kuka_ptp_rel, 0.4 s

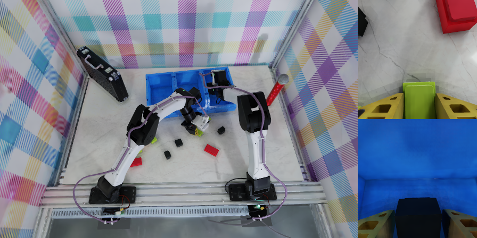R joints 12 133 90 -2 5 4, 581 -196 18, 70 6 -71, 10 -100 1, 44. L joints -41 145 122 -66 36 89, 301 -90 19, -39 -44 -81, -76 65 1, 30. Camera -156 3 957, 49 1 -87, -2 -100 -2

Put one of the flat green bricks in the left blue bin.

R: PTP_REL {A1 0.52, A2 -13.73, A3 -4.55, A4 -9.48, A5 0.00, A6 0.04}
R: GRIP(44.3)
L: PTP_REL {A1 0.00, A2 -3.92, A3 -4.00, A4 2.01, A5 0.48, A6 -0.48}
L: GRIP(0.0)
